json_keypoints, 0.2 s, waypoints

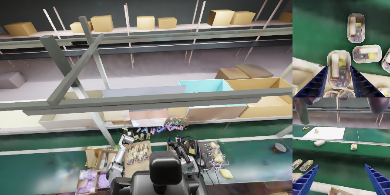R 441 -214 236, 95 16 -26, 17 -99 1, 103. L 508 276 51, 41 12 -90, 28 -96 0, 50. Camera -73 49 1337, 70 -1 -71, -4 -100 -3
{"right": {"points": [327.0, -233.2, 266.7, 431.2, -153.6, 234.7, 451.6, -275.3, 236.4]}, "left": {"points": [458.6, 261.2, 159.4, 518.1, 242.2, 51.0, 498.3, 309.9, 51.2]}}

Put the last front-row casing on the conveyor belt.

{"left": {"points": [492.0, 280.6, 139.2, 549.1, 271.4, 30.8, 533.2, 321.5, 31.0]}}
